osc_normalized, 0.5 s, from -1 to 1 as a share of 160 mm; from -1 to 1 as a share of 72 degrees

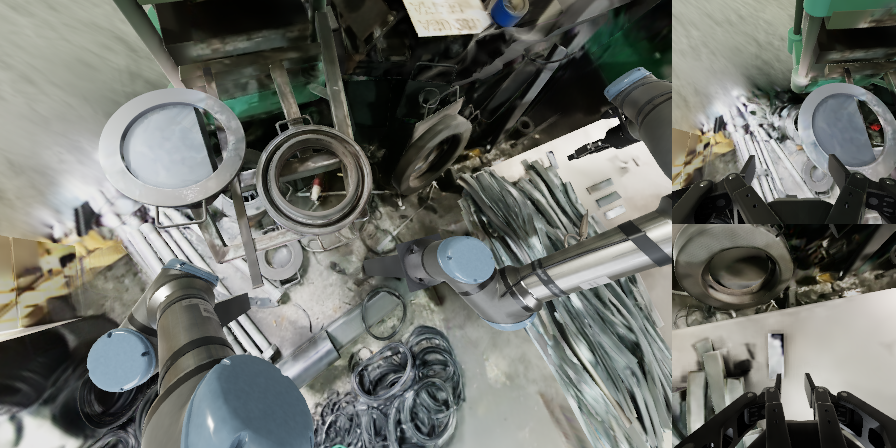R 224 -1056 62, -1 1 -100, -2 -100 -1, 32. L 370 447 405, 44 -1 -90, 0 -100 1, 88. Camera 72 2 759, 16 -16 -97, -26 -96 12

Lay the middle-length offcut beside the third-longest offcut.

[0.022, 0.032, -0.005, 0.003, -0.001, 0.003, 0.25, 0.000, 0.000, 0.000, 0.000, 0.000, 0.000, -1.00]
